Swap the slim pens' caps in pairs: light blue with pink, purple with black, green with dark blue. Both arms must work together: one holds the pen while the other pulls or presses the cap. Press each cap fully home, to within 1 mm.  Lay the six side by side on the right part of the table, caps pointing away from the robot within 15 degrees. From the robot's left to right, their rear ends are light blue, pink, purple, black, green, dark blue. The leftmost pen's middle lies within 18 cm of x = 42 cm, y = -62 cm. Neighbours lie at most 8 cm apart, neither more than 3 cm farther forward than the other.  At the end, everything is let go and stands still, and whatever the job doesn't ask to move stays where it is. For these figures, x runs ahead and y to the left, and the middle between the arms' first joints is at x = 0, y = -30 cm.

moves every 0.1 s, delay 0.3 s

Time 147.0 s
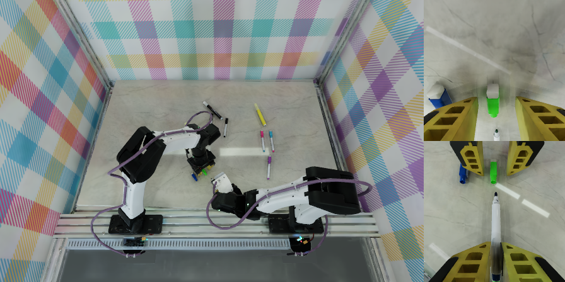C560 R505728326464572559582496556009 L489737351509598482583502556036

L500500500500500500485
L500500500500500500490
L500500500500500500490
L500500500500500500490
L500493499
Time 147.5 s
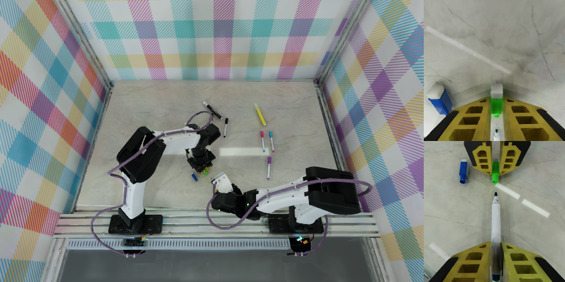C560 R505728326464572559582496556009 L489737351509598482583502556010

L500487499500499500490
L500483499
L500480497500495500491
L501478496500493500491
L502476496501491499491
L503474497502491498491
L504475496502494498491
L504479494501498498491
L503482493
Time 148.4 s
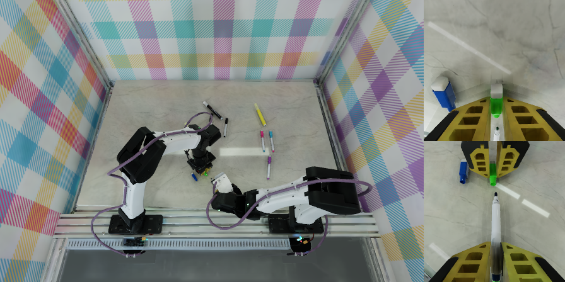C560 R505728326464572559582496556009 L489736349508598481579505561010

L501483496
L500483498
L499483499
L500483499
L500483499
